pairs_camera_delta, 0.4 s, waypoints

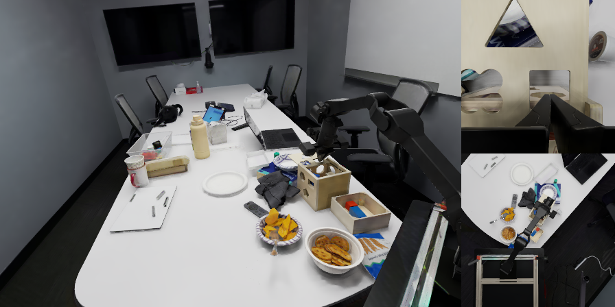R 368 23 985, 2 75 66, 97 -18 18, 0. Camera 602, -10 -91 -41

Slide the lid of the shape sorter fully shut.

position x=+4 y=+12 z=-15 rotation rx=+0.0 ry=+0.1 rz=-0.2
